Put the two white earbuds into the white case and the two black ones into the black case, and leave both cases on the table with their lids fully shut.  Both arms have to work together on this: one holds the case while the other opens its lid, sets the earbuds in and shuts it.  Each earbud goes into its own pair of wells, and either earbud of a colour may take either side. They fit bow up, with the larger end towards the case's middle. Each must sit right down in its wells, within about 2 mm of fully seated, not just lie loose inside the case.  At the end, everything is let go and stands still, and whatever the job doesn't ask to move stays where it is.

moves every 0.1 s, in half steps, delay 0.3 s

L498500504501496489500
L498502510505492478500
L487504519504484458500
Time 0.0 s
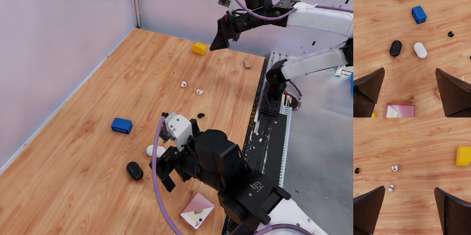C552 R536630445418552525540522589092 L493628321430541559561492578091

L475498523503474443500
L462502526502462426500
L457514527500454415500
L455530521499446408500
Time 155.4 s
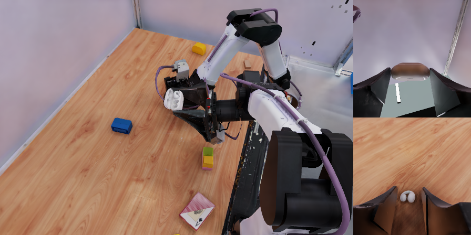C552 R495666423460520590591500540046 L502613350404525513486497401068

hold
hold
hold
R499494498
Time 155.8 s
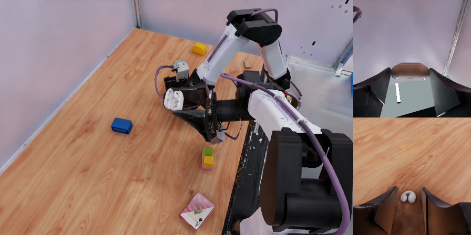C552 R495666423460520590591500540046 L502613350404525513486497401068

R499488498497498500500
R493480495492496496500
R488472492487492493500
R477472493472490482500
R467474494459488474500
R463486499443488461500
R472508510430490449500
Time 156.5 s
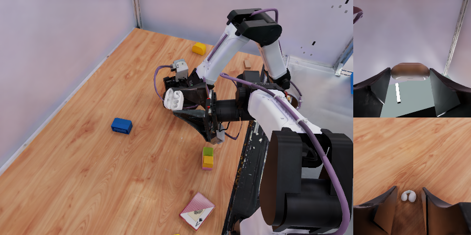C552 R494665422459524588591499542046 L502613350404525513486497401068

R495520509419490439500
R513526500414490436500
R537534485408492435500
R555542473404492433500
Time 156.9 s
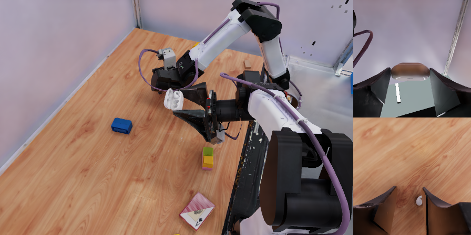C552 R484661425463553577590500543046 L502613350404525513486497401068

R568536463398498438500
R570524456396502445500
R566504451394508455500
R560490451394512462500
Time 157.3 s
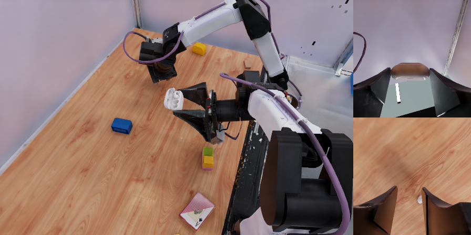C552 R484663428481585548590496543046 L502613350404525513486497401068

R553482454404514470500
R546480458412516474500
R537490462430512480500
R527500467445508486500
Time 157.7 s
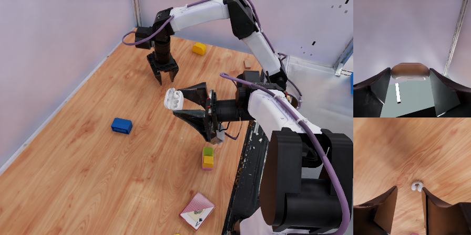C552 R490664428500600504594499534046 L502613350404525513486497401068

R522508469461502493500
R514510473472500497500
R511506478479498499500
R509506482483498498500
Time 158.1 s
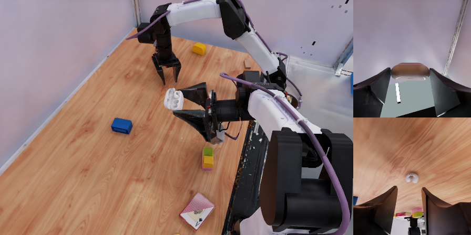C552 R493665427507598484596498528046 L502613350404525513486497401068

R509504485486498499500
R510504487486498499500
R508504488487498500500
R508502488487498500500
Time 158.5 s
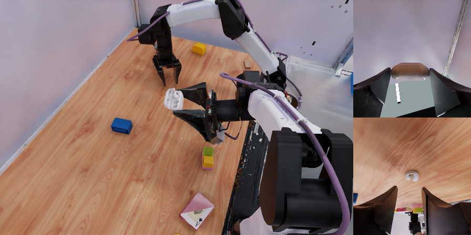C552 R493666426507598481596499528046 L502613350404525513486497401068

R508502491489498499500
R503500495493498501500
hold
hold
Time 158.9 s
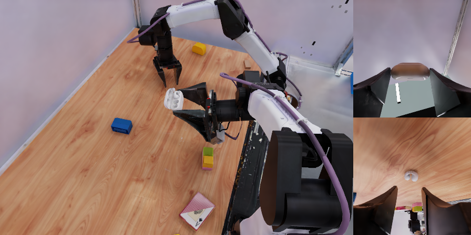C552 R494666424507597477596499528046 L502613350404525513486497401068

hold
hold
hold
R501508502500506500500
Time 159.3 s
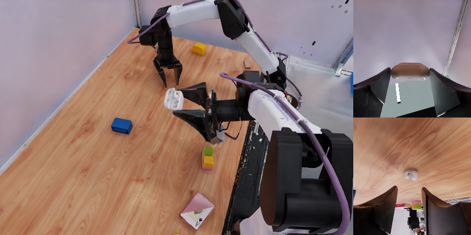C552 R494666424507597475596500529046 L502613350404525513486497401068

R503514503500512500500
R501528504500514500500
R494532508501514504500
R485524507504512507500
R484516505504510507500
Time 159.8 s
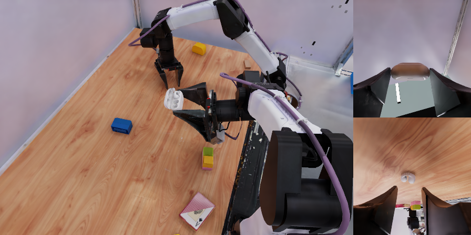C552 R496670424510596474596498528046 L502613350404525513486497401068

R483502504504508507500
R483496504502506506500
R485496504504506505500
R487496506504506505500
